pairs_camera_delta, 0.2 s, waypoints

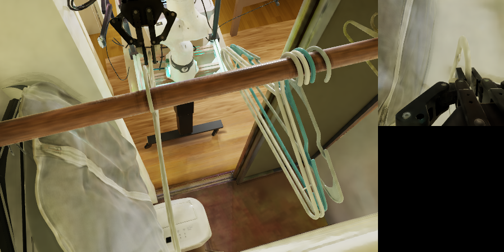R -80 -139 587, 11 94 31, 99 -14 6, 9. Camera 1394, 0 -42 -91

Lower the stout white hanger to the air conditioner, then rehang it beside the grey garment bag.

position x=+0 y=+1 z=-2 rotation rx=-0.4 ry=+0.0 rz=+0.2 grip=-9
